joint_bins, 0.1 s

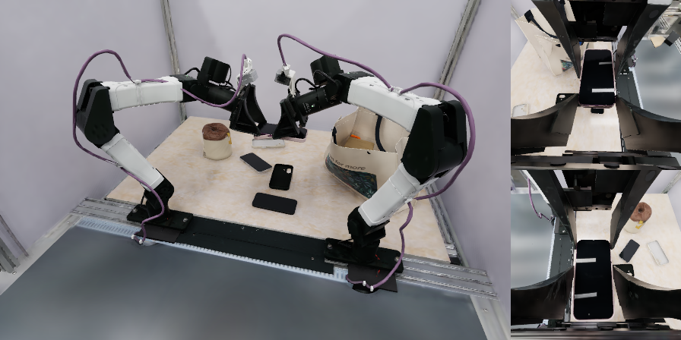R joints 41 68 69 -38 -41 -27, 181 -28 285, 2 89 -46, 100 -3 -1, 75. L joints -36 65 58 -20 51 19, 183 26 287, -1 -96 -28, -100 -1 4, 74. Camera -570 -147 668, 79 20 -57, 24 -97 0

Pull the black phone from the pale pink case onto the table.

128 128 128 128 128 128 177 127 129 129 127 127 128 215
